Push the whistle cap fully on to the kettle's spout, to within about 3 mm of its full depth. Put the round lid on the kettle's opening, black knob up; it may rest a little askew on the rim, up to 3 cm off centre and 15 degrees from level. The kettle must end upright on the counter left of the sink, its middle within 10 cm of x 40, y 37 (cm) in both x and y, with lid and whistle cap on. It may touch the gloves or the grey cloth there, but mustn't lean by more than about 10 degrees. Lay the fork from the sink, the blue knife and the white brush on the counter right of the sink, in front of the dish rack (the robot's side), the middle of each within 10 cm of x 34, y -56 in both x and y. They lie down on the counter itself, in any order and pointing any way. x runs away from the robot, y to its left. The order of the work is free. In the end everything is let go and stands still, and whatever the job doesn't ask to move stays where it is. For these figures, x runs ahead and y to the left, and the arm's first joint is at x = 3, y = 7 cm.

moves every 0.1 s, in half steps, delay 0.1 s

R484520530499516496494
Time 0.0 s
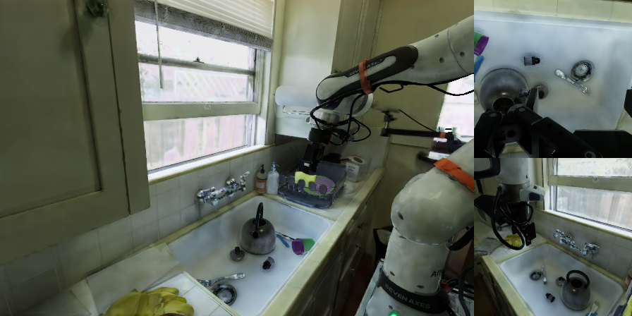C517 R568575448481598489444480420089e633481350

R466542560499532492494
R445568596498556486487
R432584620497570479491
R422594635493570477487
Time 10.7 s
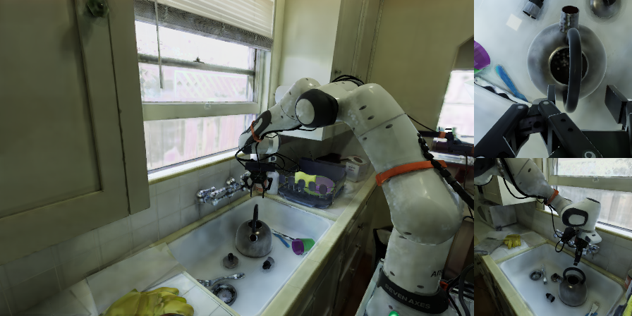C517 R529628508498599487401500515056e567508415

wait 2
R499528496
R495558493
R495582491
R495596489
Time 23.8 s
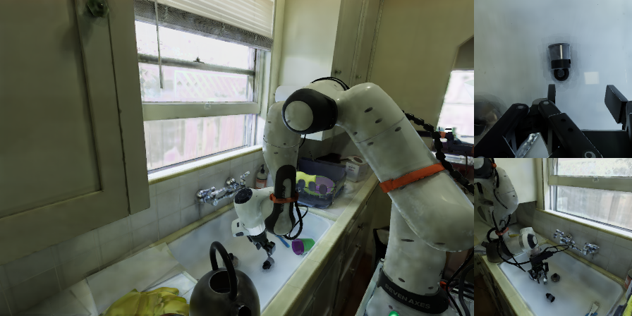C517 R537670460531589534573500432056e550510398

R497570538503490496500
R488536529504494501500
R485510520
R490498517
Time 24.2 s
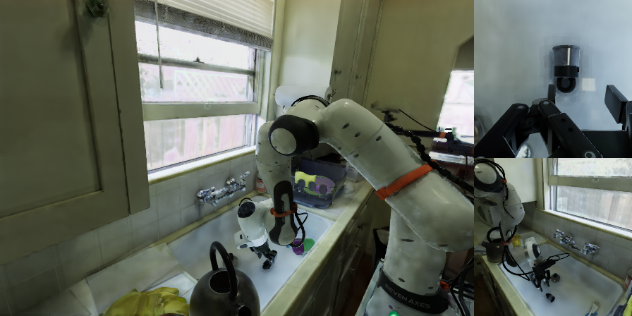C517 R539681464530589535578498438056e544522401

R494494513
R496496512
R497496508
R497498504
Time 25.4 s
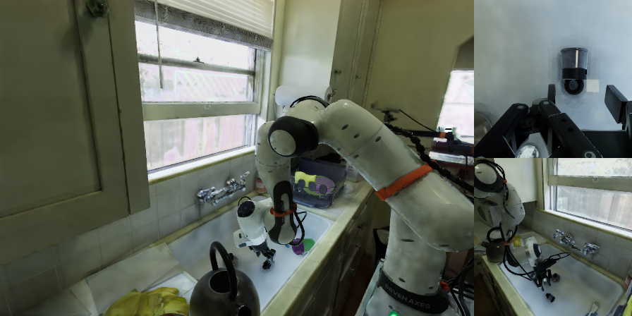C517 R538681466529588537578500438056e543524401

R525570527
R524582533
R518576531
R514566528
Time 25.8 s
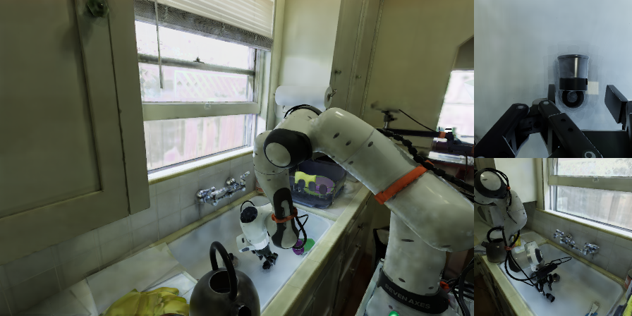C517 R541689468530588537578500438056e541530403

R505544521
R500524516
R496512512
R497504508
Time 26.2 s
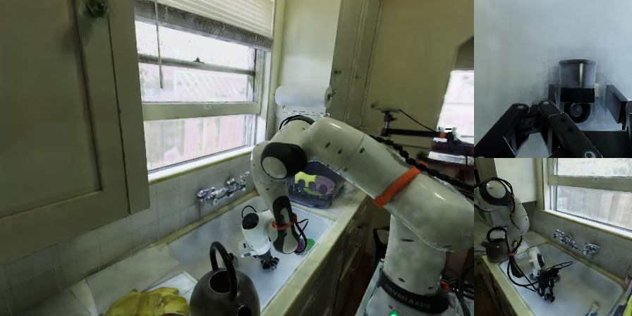C517 R543695471530588538579499438056e540537404

R499502504
R499502504
R502504502
hold
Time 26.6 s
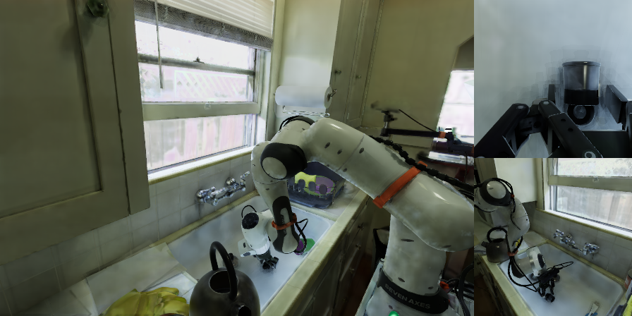C517 R543695472530588538578500438056e540538405

R499504496
R497504496
R497502496
hold
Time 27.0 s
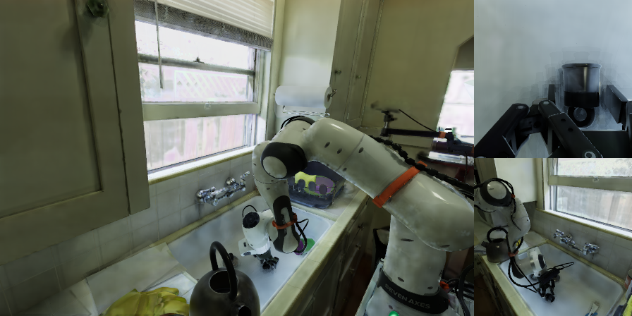C517 R543696472529588537578500437056e540538406

hold
hold
R502498500500500498460
R502498500500500498460
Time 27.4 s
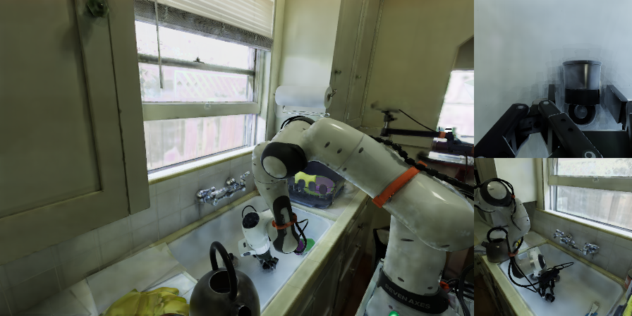C517 R542696471529588537578500437053e540538406

R502498500500500498460
R502498500500500498460
R502498500500500498465
R502498500500500498465
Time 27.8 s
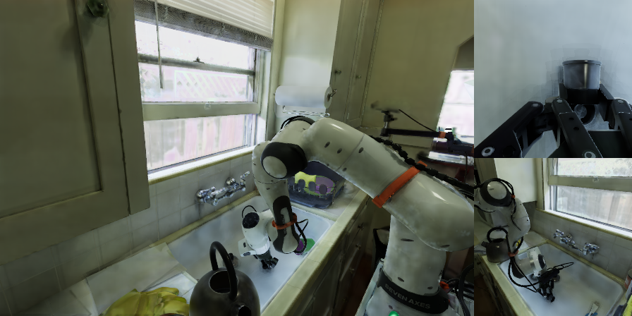C517 R542696471529588537578500437035e540538406

R502498500500500498465
hold
hold
hold
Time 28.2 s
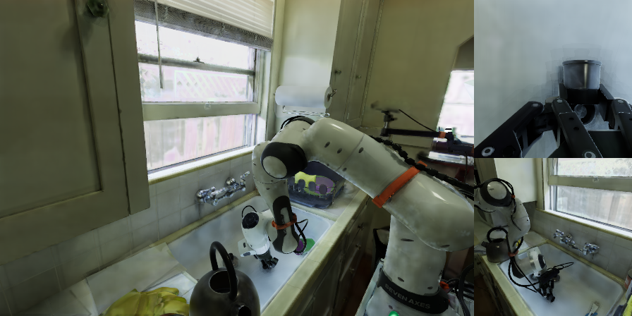C517 R542696471530588537578500438035e540537406

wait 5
R499456496
R499416494
R494370471494490501490
R489336446488480502490
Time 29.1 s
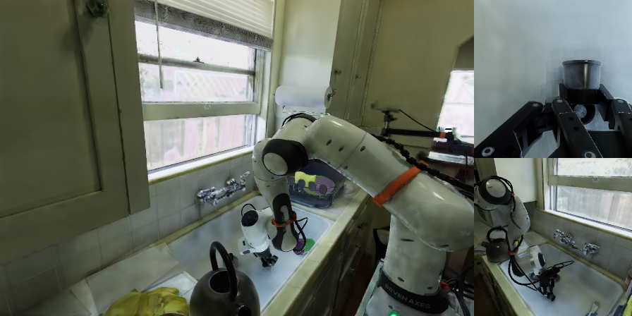C517 R541690472529588537579500439035e543530405

R484328409477464503490
R482332379469452502490
R482340358463446503490
R483346355461442503490
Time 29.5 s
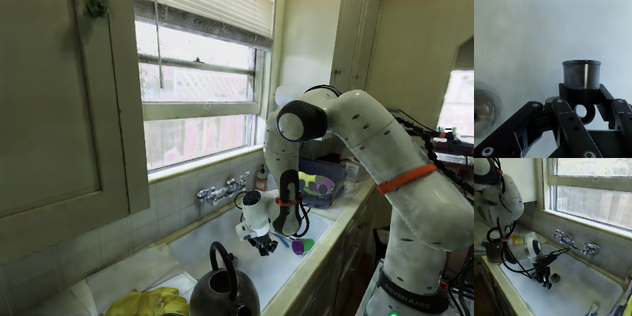C517 R535668460521593532590494458035e555509401

R485350355463442505490
R487352357463440505490
R488356357465440504490
R488360357465438504490
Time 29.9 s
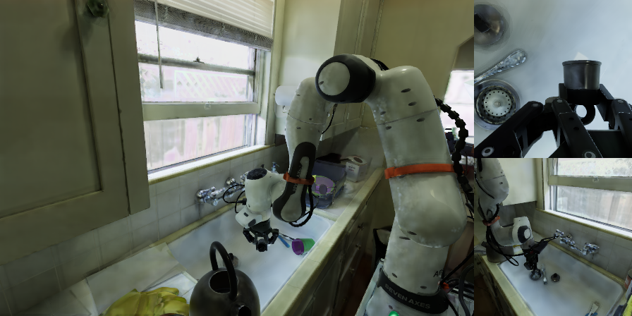C517 R530650443512597519598491485035e572492396

R491366356465436504490
R491374354465436505490
R490382349465432505490
R488390347465432507490
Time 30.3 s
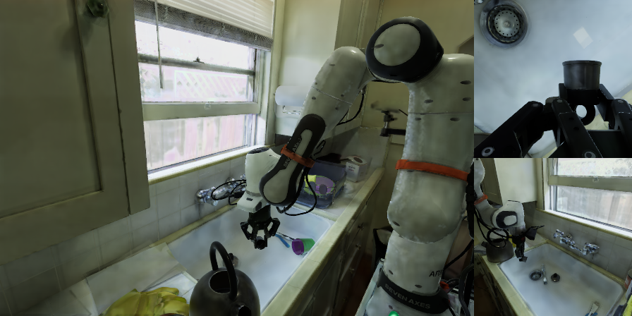C517 R525632421507600501598493519035e587480380

R488402345475448505490
R485414341483466504490
R486432333492478501490
R488444327494484501490
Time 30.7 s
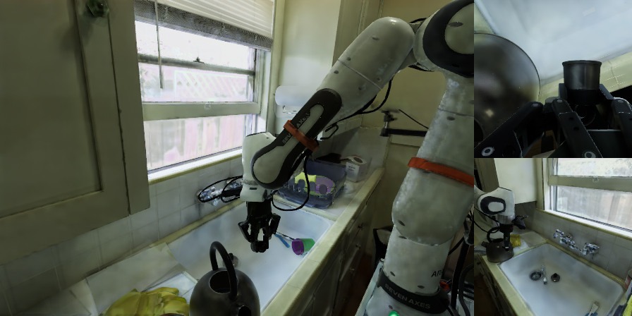C517 R522618397508599488589498545035e597476364

R493458326496488501490
R495470326496492499490
R497476326496494499490
R497478326494494497490
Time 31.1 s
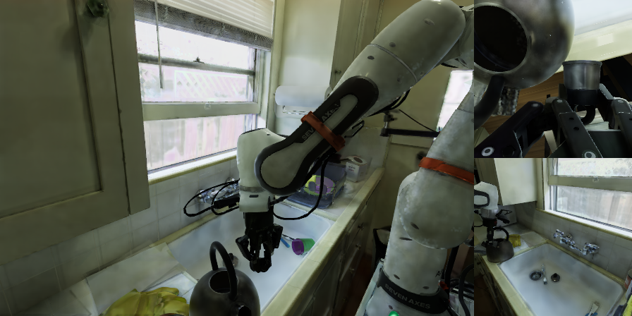C517 R521612370511598485583499556035e606476355

R497476326494494497490
R497474326494494497490
R489478355492492497490
R483484385493492495490
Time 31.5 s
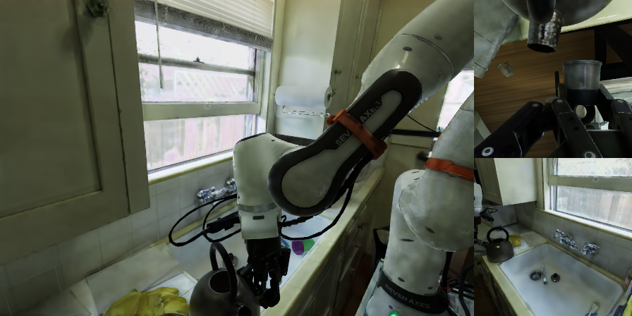C517 R522610344514598484578499563035e609477352

R469504443493498495490
R457524486492504497490
R461526503494508497490
R465522507496508497490
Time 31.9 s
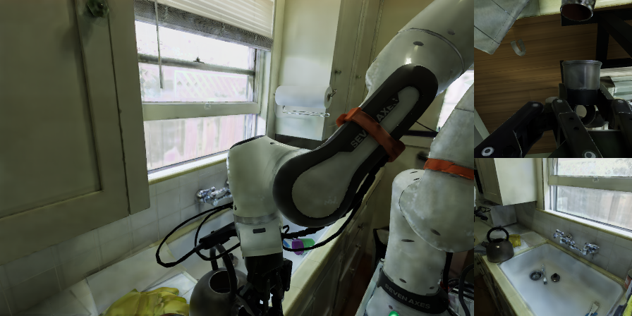C517 R521610335517597483574499567035e607477352

R469512506498506500490
R469504502
R471500502
R473500503499504504490
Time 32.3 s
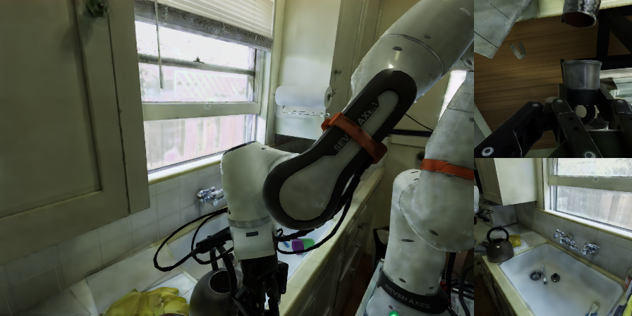C517 R520612336518596481575499566035e603476354

R480502501
R488502498
R495502495
R499502494
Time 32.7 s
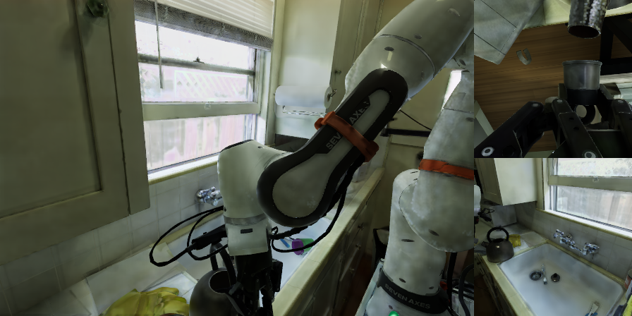C517 R517612337517597481576500566035e601476355

R501500494
R503500496
hold
hold
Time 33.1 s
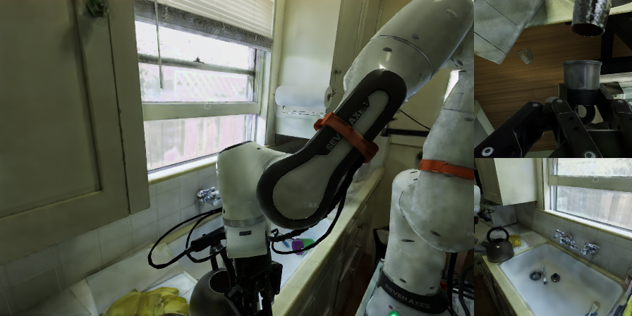C517 R517612336517597481576500565035e600476355

R501498504
R501498504
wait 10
R504500501
R504502501
R504502501
hold
hold
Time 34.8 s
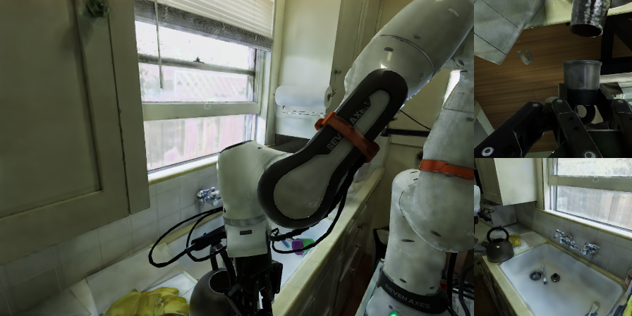C517 R517612336517597481576500565035e601476355

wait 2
R499502504
R501506510
R498508514
R496510516
R492510513
R492508511
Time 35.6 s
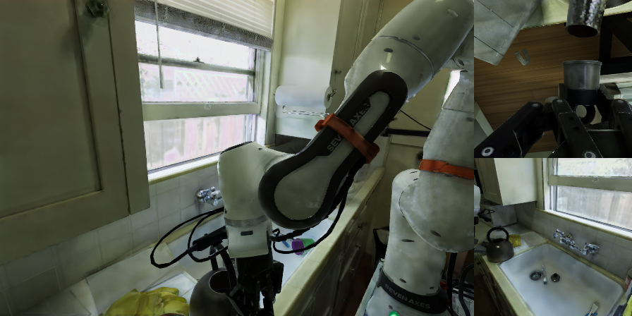C517 R518613337517597481576499565035e601476355

R491508509
R491508507
R491508507
R491508507
R493508505
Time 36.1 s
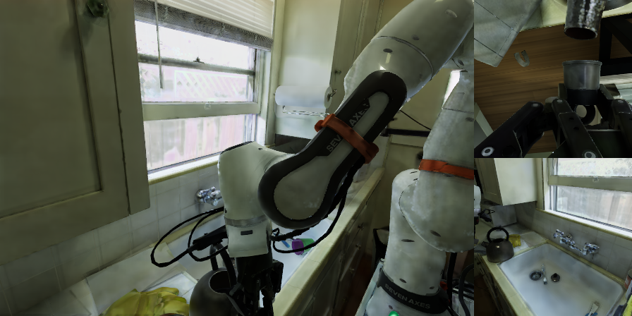C517 R517613338517597481576499565035e601476355

R496506503
R496506501
R496502499
hold
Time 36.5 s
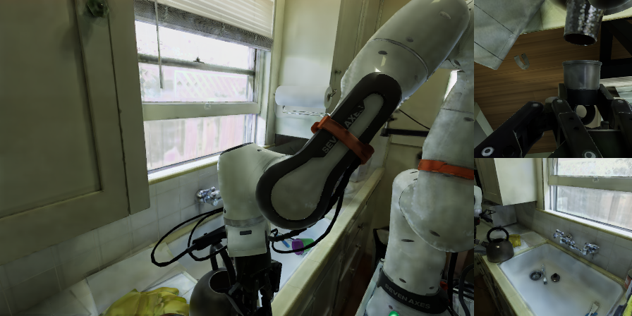C517 R517614339517597481576500565035e600476356

R496498497
R496496497
R496496497
R498496498
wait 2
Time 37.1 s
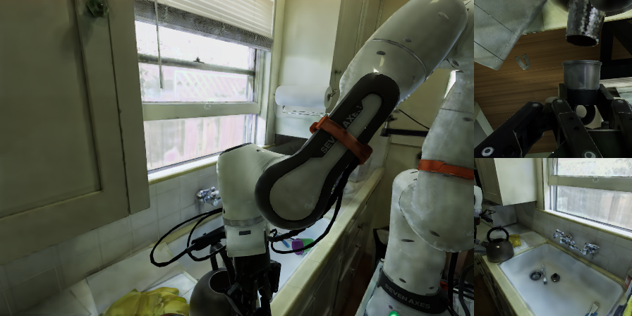C517 R516614339516597481576500565035e599476356

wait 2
R500502500
hold
R498504502
R497506504502500500490
R496506503
R495508505
R493508505
R491510507
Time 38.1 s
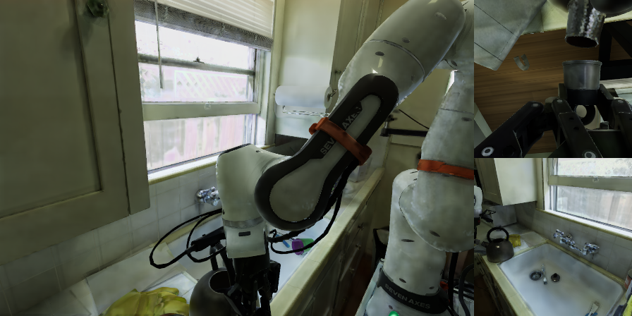C517 R516614339517597481575499566035e598476356

R491510507
R491510507
R493508505
R494506503
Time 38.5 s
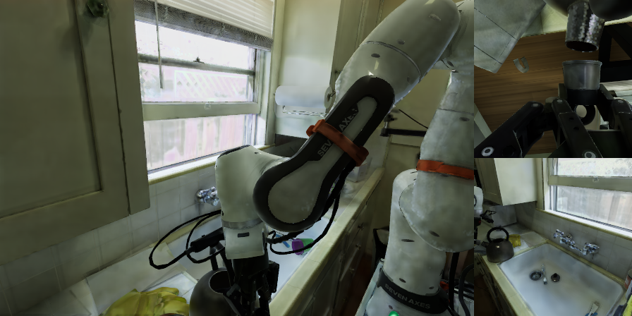C517 R516615340517597482575499566035e597477357

R496504503
R496504503
R496504501
R496504501
hold
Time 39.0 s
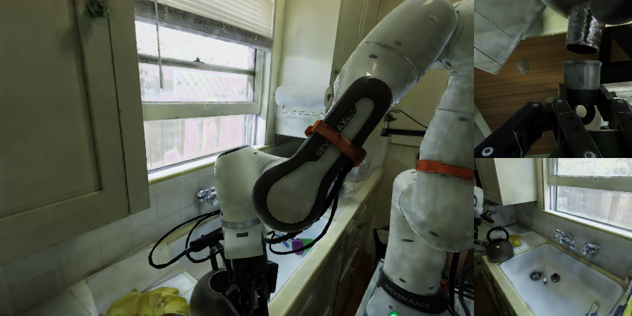C517 R515615340516597482575500566035e597477357

hold
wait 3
R500504500
R498508502
R495514505500498500490
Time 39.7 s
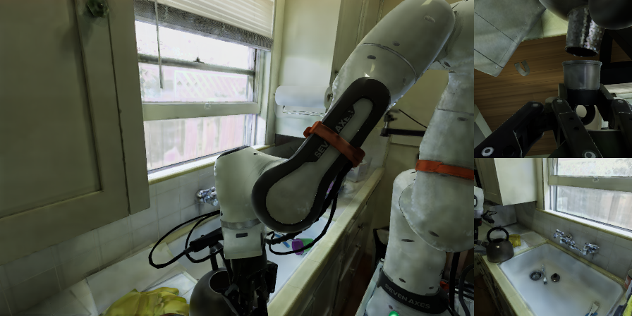C517 R515616340516597482576500565035e596477358

R495518507
R495520507
R495520505
R497522508
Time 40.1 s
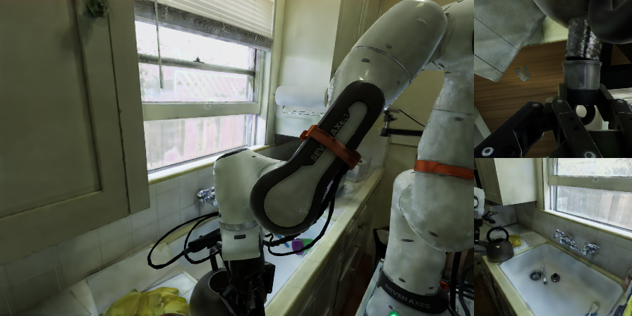C517 R514617341516597482575500566035e594477358

R497526510
R499524508
R503522506
R505520507
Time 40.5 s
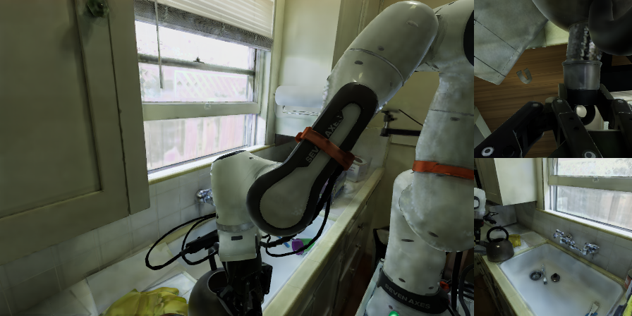C517 R512618342515597482575500566035e592477359

R507520507
R507520507
R507520507
R507520507
R507520507
R507520507
R507520507
R503512504500500500521
R500502500500500500521
R500502500500500500521
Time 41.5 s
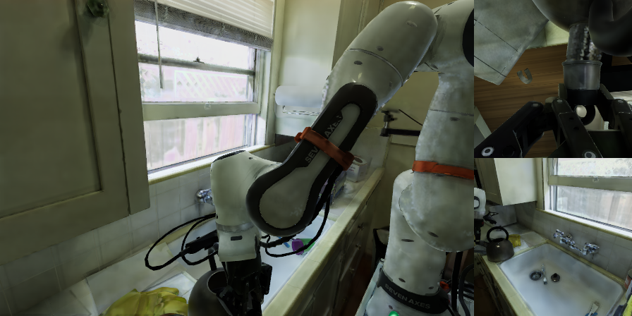C517 R512618342515597482575500566038e592477359

R500502500500500500514
R495466507
R490430515
R485386536504502501500
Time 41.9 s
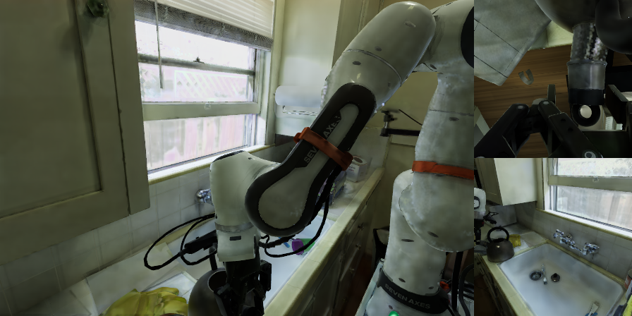C517 R511617342515597481576501565056e594477359

R485354554508502503500
R479340584513504508500
R477340602517506510500
R463372624515506510500
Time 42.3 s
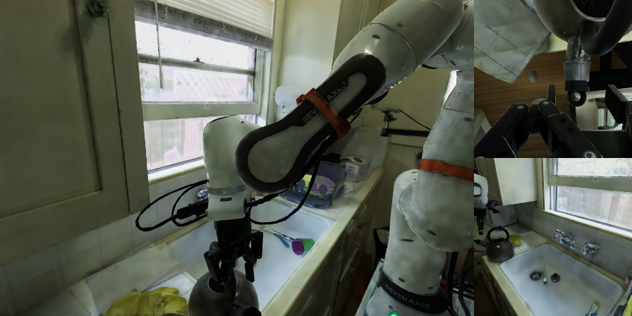C517 R505599350512598484576501564056e601476357

R450404639511504508500
R434444647508502503500
R422472651
R421506653501498496500
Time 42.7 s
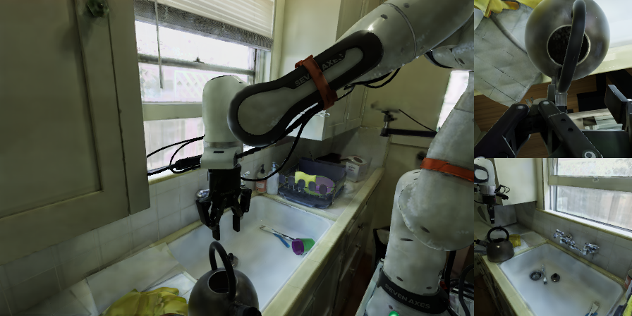C517 R494583375504600494579501561056e602476359

R421532653
R440566649504498501500
R454590647513500508500
R478614636528504516500
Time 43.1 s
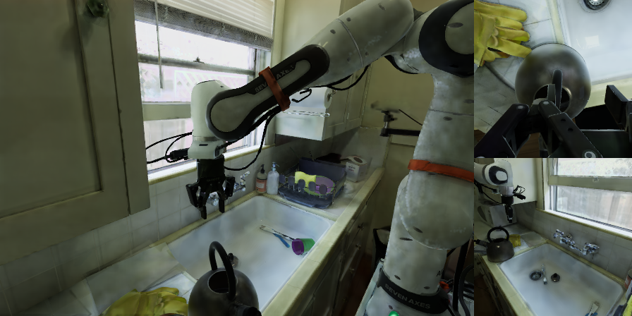C517 R486589397503600497581499559056e591478368

R500624623538508521500
R524634608542512522500
R542638594541514524500
R550630583538512521500
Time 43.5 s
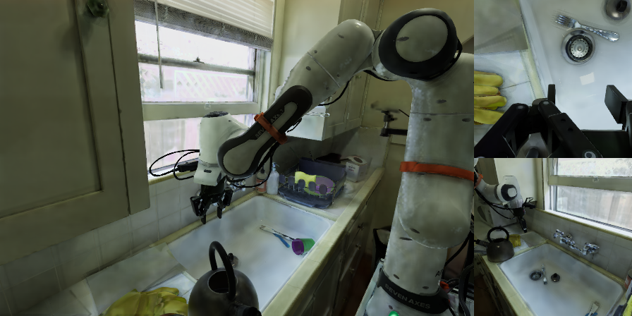C517 R484610422492597521584495554056e582481377

R541600554524510517500
R534588545520510515500
R524568533516508514500
R519568537518508515500
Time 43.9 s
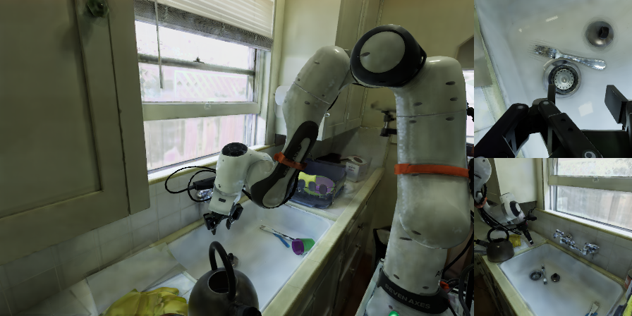C517 R491626432486592536587494550056e575485384

R518566535516508514500
R515574542518510515500
R509570541517508512500
R510582550520510515500
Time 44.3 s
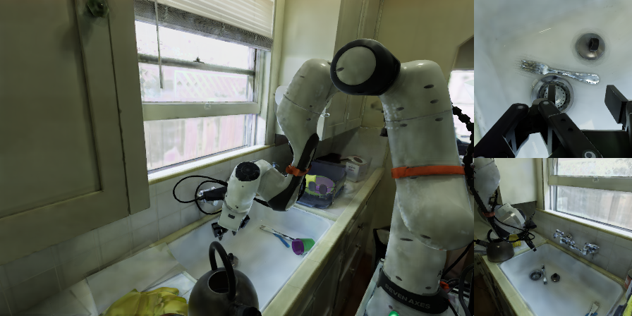C517 R495635438482588544588495546056e570489388

R504572545518508515500
R512594564526510518500
R519616583534512521500
R524636594537514525500
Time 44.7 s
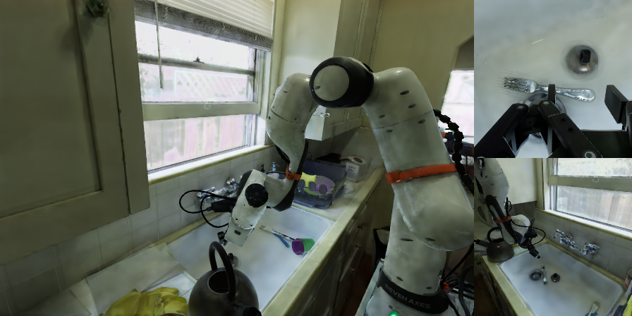C517 R500648449478578558591495542056e559499393

R520652591533514525500
R515660587529514524500
R501640571518510516500
R489620555509506511500
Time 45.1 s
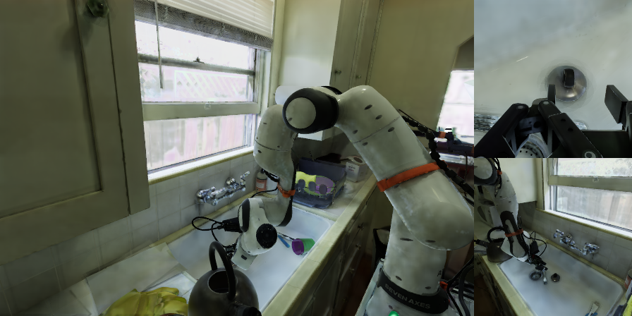C517 R505667461475566571593497536056e550513400

R481574534503502506500
R479534519
R485508508
R488494502
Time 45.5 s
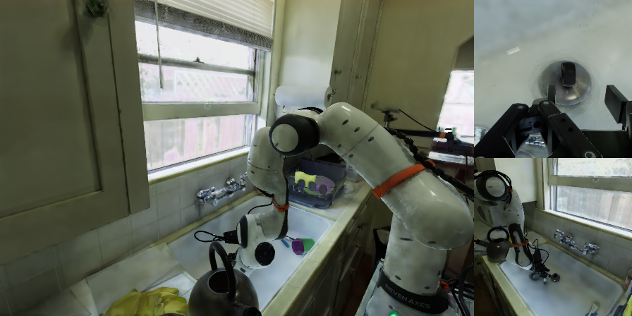C517 R504680467475563573594498534056e544527405

R494492499
R498494498
R500494498
R502494500
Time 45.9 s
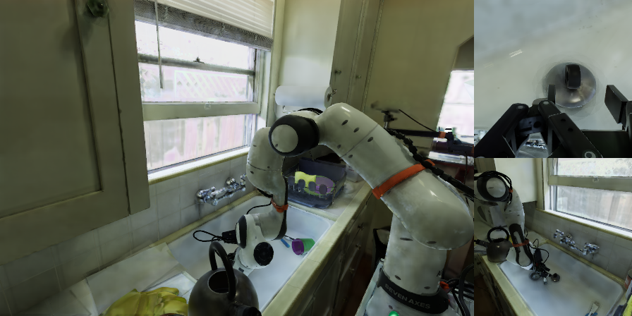C517 R503680467474563573594499534056e544527405

R502494500
R502494498
R502494498
R502494498
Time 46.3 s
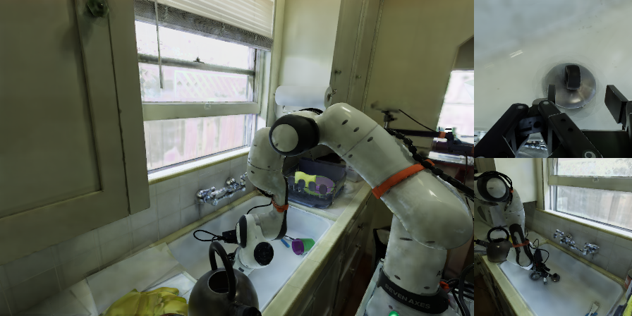C517 R503680467474563573594500534056e545527406

R502494498
R503494496
R503496496
R502498498
hold
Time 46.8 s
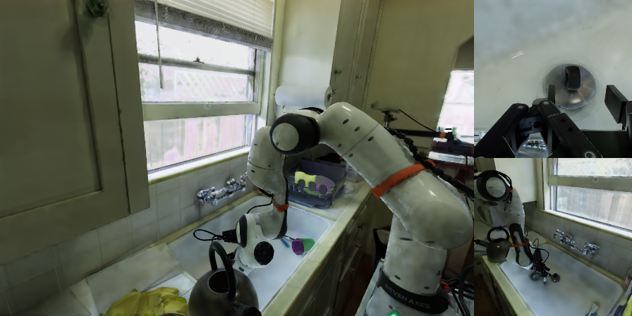C517 R503679467474563573594500534056e545526406

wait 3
R491510523
R482520546
R476538559
R475558567
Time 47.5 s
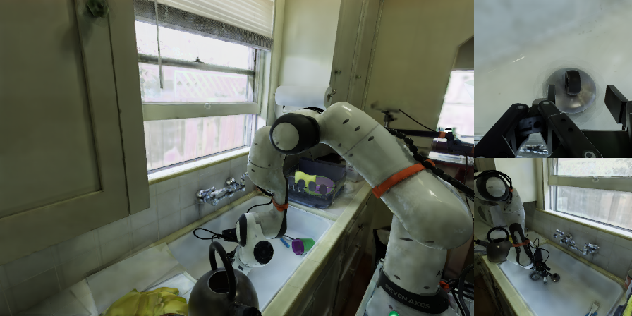C517 R502678469473562574594500534056e545527407

R481572554
R485578540495498495500
R487566522495496493500
R488550513495496493500
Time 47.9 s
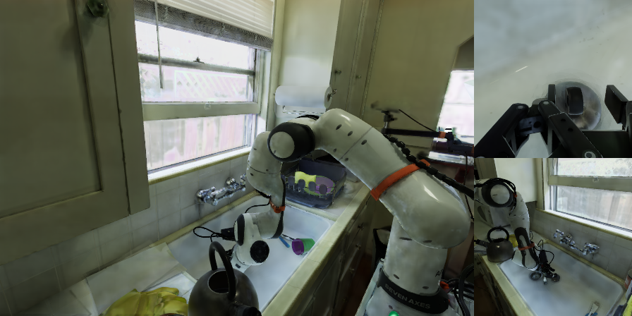C517 R500684476473561575595502532056e545533410

R491536507497496494500
R491526505497496496500
R493524505497496494460
R496522503497496494460
